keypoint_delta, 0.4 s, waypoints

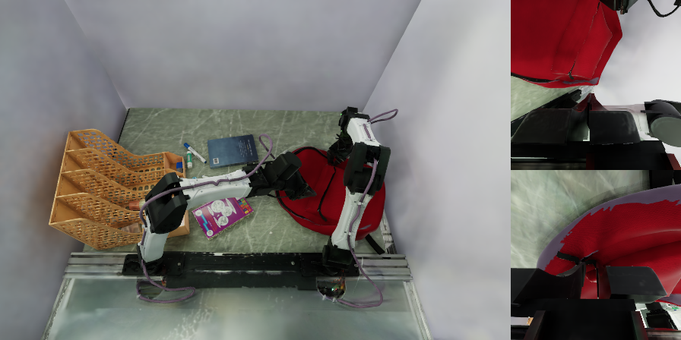R 353 910 591, 10 99 3, 62 -4 -78, 19. L 214 778 389, 76 59 28, 55 -81 21, 0. Camera 960, 3 85 52, 100 -3 0

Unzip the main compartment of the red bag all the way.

R465505481570472558564474565 L500500500500500500500500500
